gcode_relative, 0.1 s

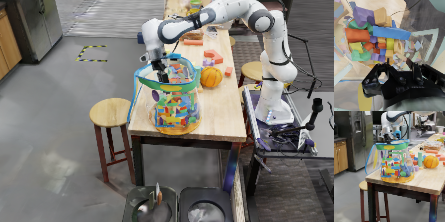R 571 207 187, -27 39 -88, -25 86 45, 63. Camera 507 1385 988, 4 -79 -61, -100 -5 0

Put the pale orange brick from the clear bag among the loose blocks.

G91 G1 X-0.7 Y0.4 Z-6.2 A-0.1 B-0.1 C0.2 S63.2
